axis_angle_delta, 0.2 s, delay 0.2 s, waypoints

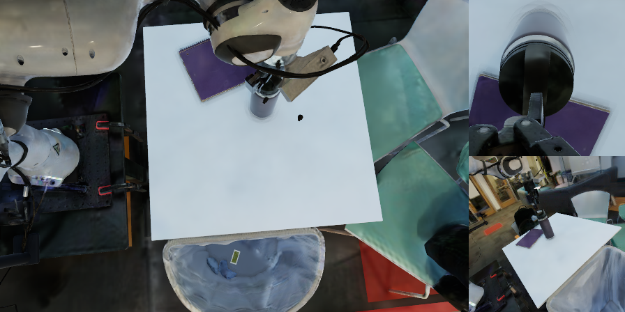R 654 75 329, -1 3 -100, -81 -58 -1, 65. Camera 529 -256 1116, 3 18 -98, 99 -12 0

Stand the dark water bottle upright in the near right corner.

position: 1.7 2.4 -0.2; rotation: -0.88 -0.13 -0.46 1.9; gripper: 6.6
